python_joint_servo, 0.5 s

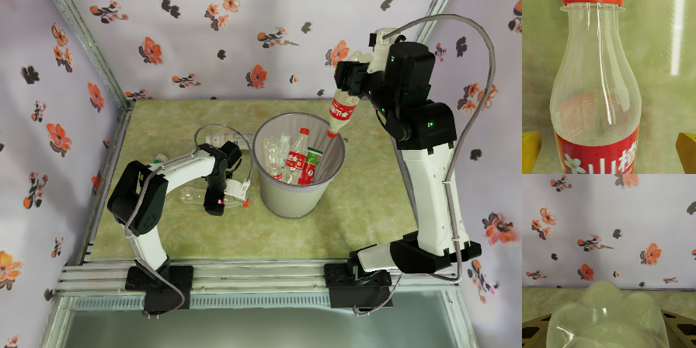R joints 16 79 116 -53 8 8, 350 -225 513, 95 15 -28, 12 -99 -11, 56. L joints -36 103 68 -57 0 64, 252 129 52, -3 2 -100, -99 15 3, 92. Camera -180 -1 942, 51 -1 -86, -2 -100 0
right.servo_j([0.287, 1.373, 2.022, -0.929, 0.134, 0.147])
right.gripper.move(0.056)
left.servo_j([-0.631, 1.793, 1.186, -0.987, 0.000, 1.114])
left.gripper.move(0.092)

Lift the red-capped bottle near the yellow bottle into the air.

right.servo_j([0.414, 1.364, 1.859, -0.950, 0.149, 0.242])
right.gripper.move(0.050)
left.servo_j([-0.628, 1.822, 1.145, -0.888, -0.004, 1.116])
